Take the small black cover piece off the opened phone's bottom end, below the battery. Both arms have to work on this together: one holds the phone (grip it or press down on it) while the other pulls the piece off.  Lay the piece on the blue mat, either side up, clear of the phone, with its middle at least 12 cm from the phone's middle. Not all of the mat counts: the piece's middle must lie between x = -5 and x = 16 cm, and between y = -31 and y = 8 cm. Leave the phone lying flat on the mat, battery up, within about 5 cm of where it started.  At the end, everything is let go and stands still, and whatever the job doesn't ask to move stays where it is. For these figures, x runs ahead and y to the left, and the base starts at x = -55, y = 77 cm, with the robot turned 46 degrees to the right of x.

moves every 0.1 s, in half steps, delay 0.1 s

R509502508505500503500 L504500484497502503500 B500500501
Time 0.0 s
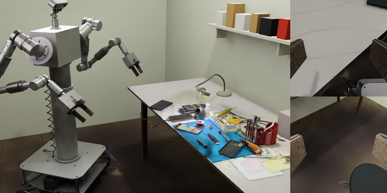C520 R427672636576561476470500404078e286651680 L489673846555582481469499405078e381666887 E500537

R516502512507504504500 L505502469497502509500
R526502523511504503500 L510502449493504512500
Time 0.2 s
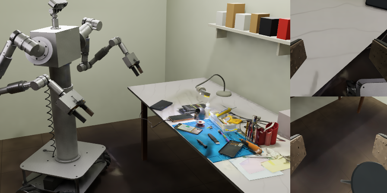C520 R428673638574563478470501404078e288652680 L489673844553582480469497405078e383667886 E500537

R532504530514504506500 L514500435492506515500
R539504538517504507500 L514500421491506517500
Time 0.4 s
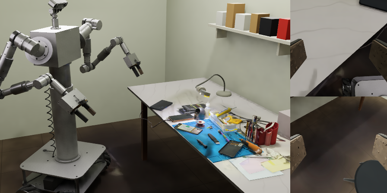C520 R429673640573565479469504405078e291655680 L490673840550584478468494405078e388668884 E500537

R541504546519504509500 L513500412491508517500
R541506552520504511500 L511500407489510518500
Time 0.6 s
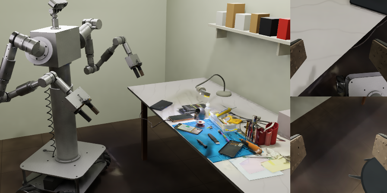C520 R433674644571568482468508406078e299660681 L491673832544586474467488406078e397670880 E500537

R545506558520504511500 L510500401489510520500
R542508563521504513500 L506502396490510522500
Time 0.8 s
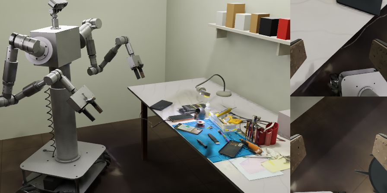C520 R438676651566574488466515407078e311665682 L492674820535588468465480409078e407670872 E500537

R541508567521502513500 L502502391490510522500
R538508570521502513500 L497504388492512521500
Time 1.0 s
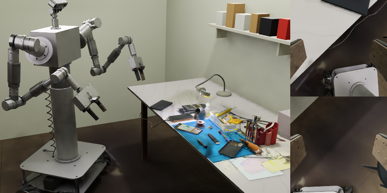C520 R442677658562578493464520409078e321668683 L492674809527589463463474411078e414670865 E500537

R535508573519502515500 L494504389494512521500
R530510577515502516500 L489506388496512520500
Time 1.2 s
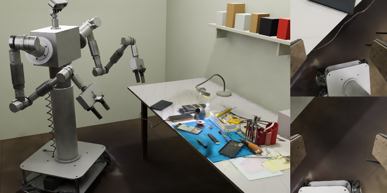C520 R445678666558582498462525411078e329669685 L492675797518590460462468413078e419669858 E500537

R526510580513502517500e567504507 L485506388497514518500
R520510580512500517500e561502500 L480508391499514517500e547478454
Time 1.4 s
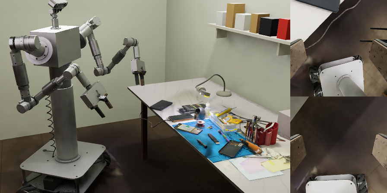C520 R448680674552585502459527413078e337670687 L490676785509590458461464415078e424667851 E500537

R517508578510500518500 L476510392501512518500e550474458
R511510578508502519500 L473510397505512517500
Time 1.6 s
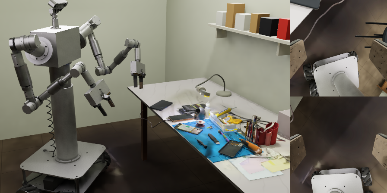C520 R449681682546589506457527414078e343670687 L488677774501590457460461417078e428665846 E500537

R509508579505500517500e551494510 L470510400507512515500
R504508576503500518500e549496502 L467510404508512514500
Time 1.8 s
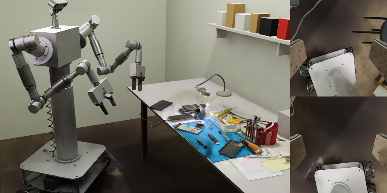C520 R450683691539592507455526415078e349669689 L485679763494591459459460418078e432662841 E500537

R501508573501500518500 L464510409508512514500e542464454
R499508571499502519500 L461510414510510514500e544462458
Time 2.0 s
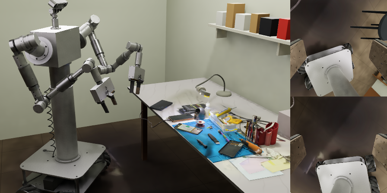C520 R450684698533594508453524415078e354668690 L480680752487591462458460419078e435658834 E500537

R496508570499502517500 L464514421512510513500
R493506567499502517500e542492502 L463512426512510511500
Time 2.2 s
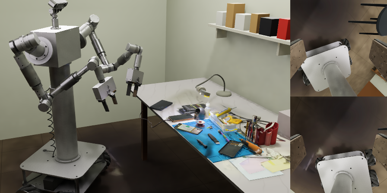C520 R449685705526596507451519415078e359667692 L476682744481592466457461419078e439654830 E500537

R490506564499502517500e544492495 L462510428512508511500
R492506555496500516500 L462510436514508510500e530452455
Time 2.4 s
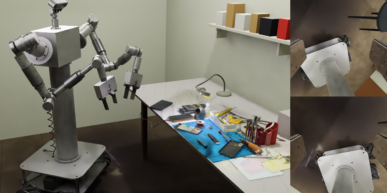C520 R448686711521598507449517416078e362666693 L473683738477592469456462419078e440651825 E500537

R492506555496502514500 L463510440513508509500e532450459
R491504553498502513500 L470508449511506507500
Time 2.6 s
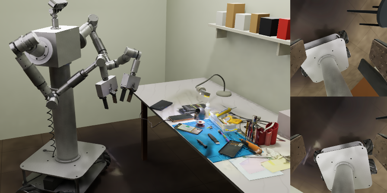C520 R447687717514599504447511416078e366665694 L467685728471592475455464418078e443645819 E500537

R489502547498502513500e534488500 L469508453511504507500
R491502540497502511500e535492491 L471506461511504507500
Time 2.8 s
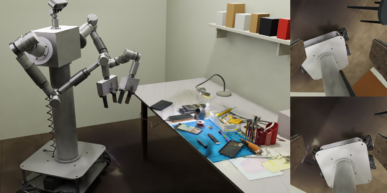C520 R445687723508600503446507416078e369664697 L464686723468593480454466418078e445641814 E500537

R493502533497500509500 L474504464508504506500
R493502531498502507500 L481504470507502504500e517458474
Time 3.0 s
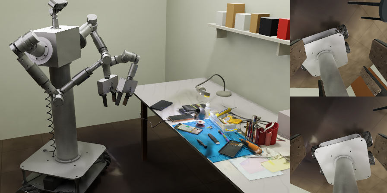C520 R444688726504600501445503416078e372663696 L461687719466592483454468417078e445636810 E500537

R494502527500502506500 L483504478507502504500e517460480
R496500520e521496487 L492504488505502503500
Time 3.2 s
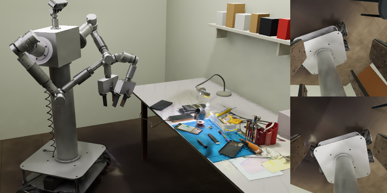C520 R444688729502600500445501417078e374662697 L457688715463592486454469417078e446632807 E500537

R498500515501500502500e523498478 L495500491
R502500506
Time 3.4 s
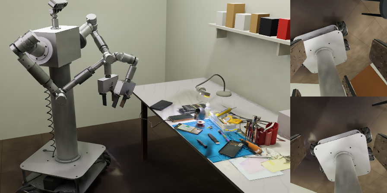C520 R443688731500600500445500417078e375662696 L457688714463592487453470417078e447630805 E500537

R501498504
R501498504 L505500503
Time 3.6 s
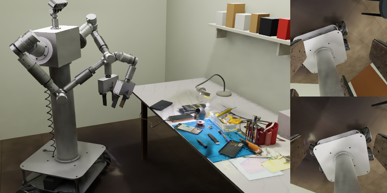C520 R443688731500600499445500417078e376661695 L456688714463592487453470417078e447630805 E500537

R501498504 L505500503
hold
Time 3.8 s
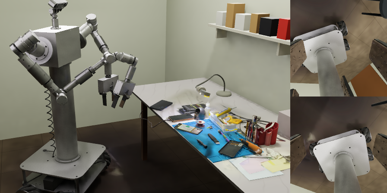C520 R443688731500600499445500417078e376661695 L456688714463592487453470417078e447630805 E500537

hold
B505499500
B510499500
B515498500
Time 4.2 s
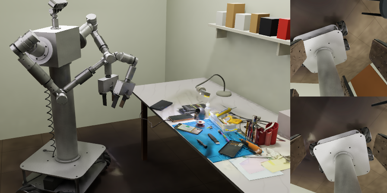C520 R443688731500600499445500417078e377661695 L457688714463592487453470417078e447629805 E500537

B517498500
B518498500
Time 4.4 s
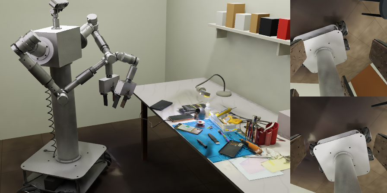C520 R445688730500600499445500417078e378661694 L459688713463592487453470417078e449629804 E500537

B518498500
B518497500
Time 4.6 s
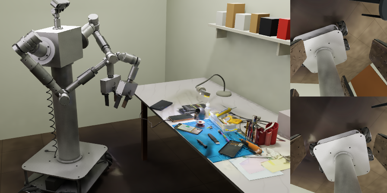C520 R447688729500600499445500417078e381661693 L461688712463592487453470417078e451629803 E500537

B518497500
B518497500
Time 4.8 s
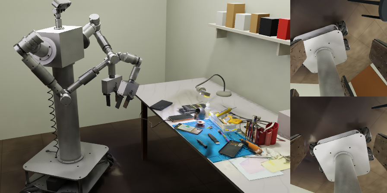C520 R449688728500600499445500417078e383661693 L463688711463592487453470417078e453629802 E500537

B518497500
B518497500
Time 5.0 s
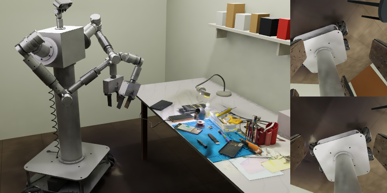C520 R452688727500600499445500417078e385661691 L465688710463592487453470417078e456629801 E500537

B518497500
B518498500
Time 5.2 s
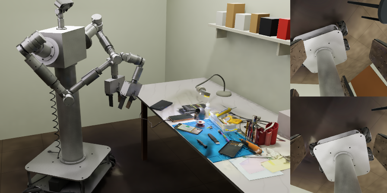C520 R454688726500600499445500417078e387661691 L467688709463592487453470417078e458629800 E500537

B518498500
B518498500
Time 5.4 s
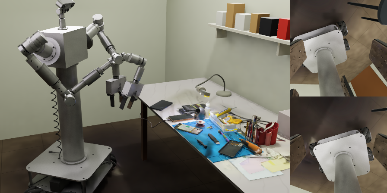C520 R456688726500600499445500417078e389661690 L469688709463592487453470417078e460629799 E500537

B518497500
B518497500
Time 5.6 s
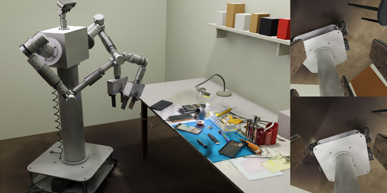C520 R458688725500600499445500417078e391661689 L471688708463592487453470417078e462629799 E500537

B519497500
B519497500
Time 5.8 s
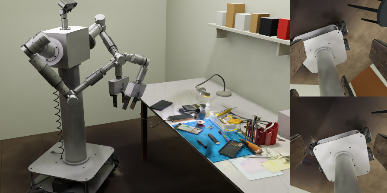C520 R461688724500600499445500417078e394661688 L474688706463592487453470417078e465629797 E500537

B519497500
B518497500
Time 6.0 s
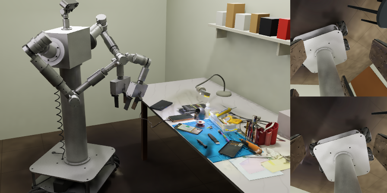C520 R463688723500600499445500417078e396661687 L477688705463592487453470417078e467629796 E500537

B518497500
B518498500
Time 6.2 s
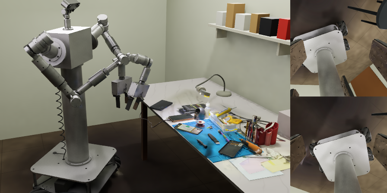C520 R465688722500600499445500417078e399661686 L479688704463592487453470417078e469629795 E500537

B518498500
B518498500
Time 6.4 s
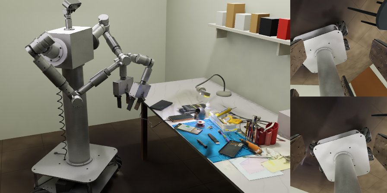C520 R467688721500600499445500417078e401661685 L481688704463592487453470417078e471629794 E500537

B518497500
B518497500
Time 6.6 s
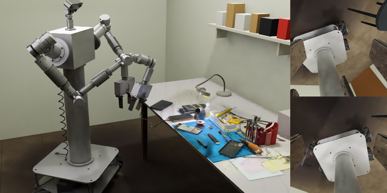C520 R470688720500600499445500417078e403661684 L483688703463592487453470417078e474629794 E500537

B518497500
B518497500
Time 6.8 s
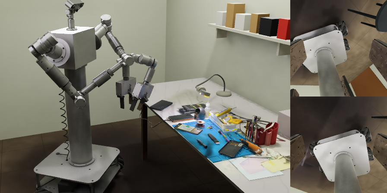C520 R472688719500600499445500417078e405661683 L485688702463592487453470417078e476629793 E500537

B518497500
B518497500
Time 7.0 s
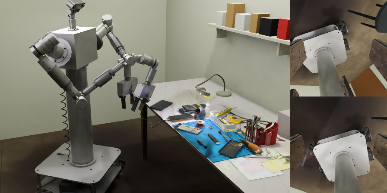C520 R474688718500600499445500417078e407661682 L487688701463592487453470417078e478629792 E500537

B518498500
B518498500
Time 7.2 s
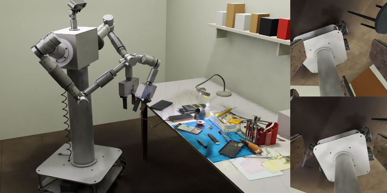C520 R476688717500600499445500417078e409661681 L489688700463592487453470417078e480629791 E500537

B518498500
B518497500
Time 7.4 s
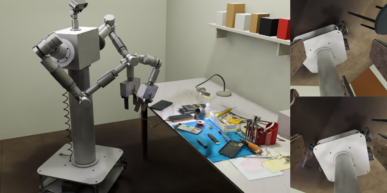C520 R479688716500600499445500417078e412661680 L492688699463592487453470417078e483629790 E500537

B518497500
B518497500
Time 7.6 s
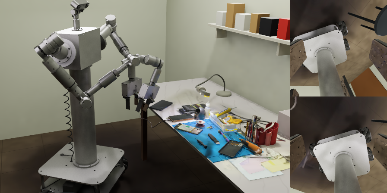C520 R481688715500600499445500417078e414661679 L494688698463592487453470417078e485629789 E500537

B518497500
B518497500
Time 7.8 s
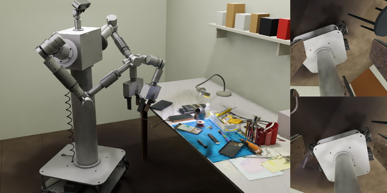C520 R483688714500600499445500417078e416661678 L497688697463592487453470417078e487629788 E500537

B519497500
B519498500
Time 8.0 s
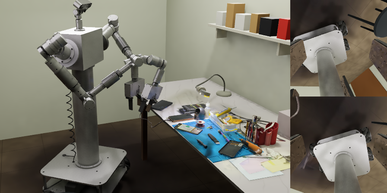C520 R485688713500600499445500417078e419661677 L499688696463592487453470417078e489629787 E500537

B519498500
B518498500
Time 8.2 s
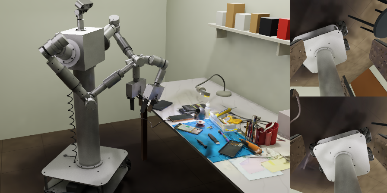C520 R488688712500600499445500417078e421661676 L501688695463592487453470417078e492629786 E500537

B518497500
B518497500
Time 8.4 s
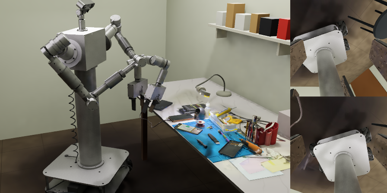C520 R490688711500600499445500417078e423661675 L503688694463592487453470417078e494629785 E500537

B518497500
B518497500
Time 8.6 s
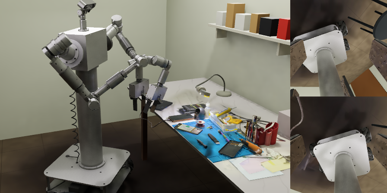C520 R492688710500600499445500417078e425661674 L506688693463592487453470417078e496629784 E500537

B518497500
B518497500
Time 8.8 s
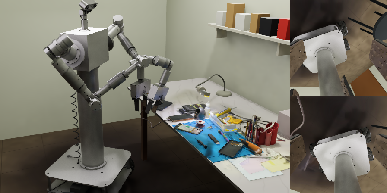C520 R494688709500600499445500417078e428661673 L508688692463592487453470417078e498629783 E500537

B518498500
B518498500
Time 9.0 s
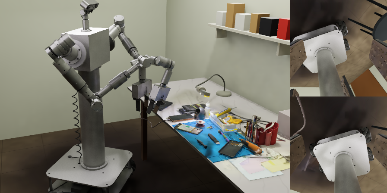C520 R496688708500600499445500417078e430661672 L510688691463592487453470417078e500629782 E500537

B518498500
B518497500
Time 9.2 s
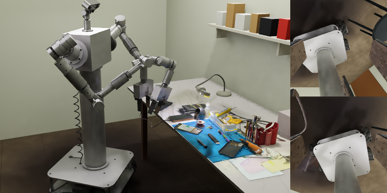C520 R499688707500600499445500417078e432661672 L512688690463592487453470417078e503629781 E500537

B518497500
B518497500
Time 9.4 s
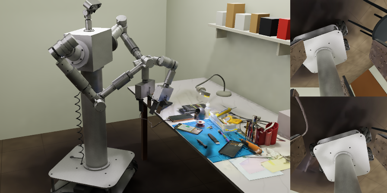C520 R501688707500600499445500417078e434661671 L515688689463592487453470417078e505629780 E500537

B518497500
B518497500
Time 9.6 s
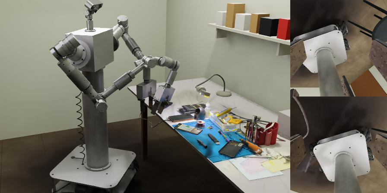C520 R503688706500600499445500417078e436661670 L516688689463592487453470417078e507629780 E500537

B518497500
B518497500
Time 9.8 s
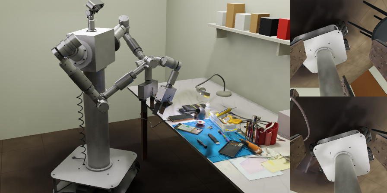C520 R505688705500600499445500417078e439661669 L519688687463592487453470417078e509629778 E500537

B518498500
B519498500
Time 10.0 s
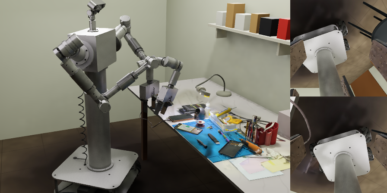C520 R508688704500600499445500417078e441661668 L521688686463592487453470417078e512629777 E500537

B519498500
B519497500
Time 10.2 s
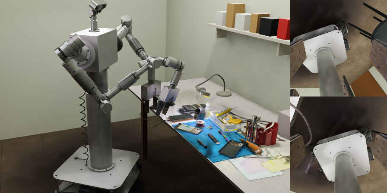C520 R510688703500600499445500417078e443661667 L524688686463592487453470417078e514629776 E500537

B518497500
B518497500
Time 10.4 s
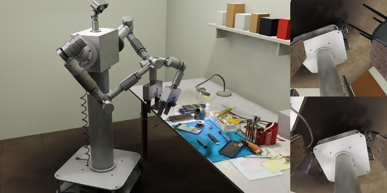C520 R512688702500600499445500417078e446661666 L526688685463592487453470417078e516629776 E500537

B518497500
B518497500
